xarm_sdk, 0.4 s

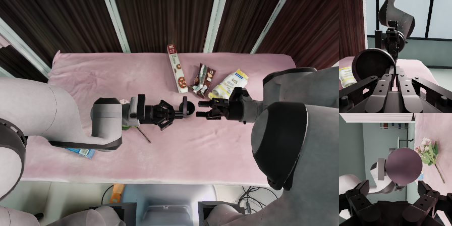R 411 -152 221, 7 100 -1, -1 -1 -100, 85. L 399 -77 201, -1 -100 -6, -100 1 5, 4. Camera 119 -53 857, 40 2 -91, -2 -100 -3
right.set_servo_cartesian([411.2, -152.4, 221.5, -90.6, 0.8, -4.2])
right.set_gripper_position(847)
left.set_servo_cartesian([399.3, -77.2, 201.0, 141.0, -85.6, -51.7])
left.set_gripper_position(37)

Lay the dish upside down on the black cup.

right.set_servo_cartesian([408.5, -150.6, 219.4, -90.2, 0.4, -3.7])
right.set_gripper_position(850)
left.set_servo_cartesian([407.2, -78.9, 222.0, -71.8, -89.7, -198.1])
left.set_gripper_position(5)
